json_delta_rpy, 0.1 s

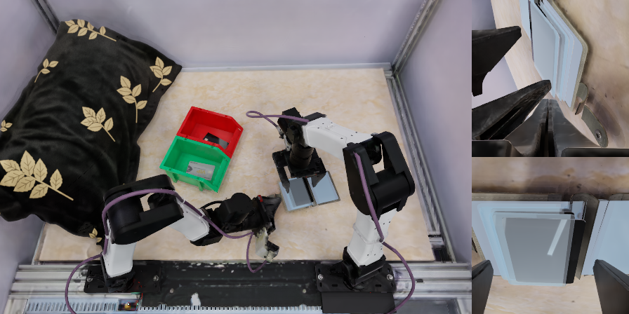R 263 -186 36, 0 0 -100, 24 -97 0, 77. L 202 -116 46, 27 -86 -42, -13 40 -91, 0. Camera -161 -34 953, 49 4 -87, 0 -100 -4

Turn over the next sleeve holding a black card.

{"right": {"position": {"x": -0.3, "y": 0.2, "z": 0.6}}}
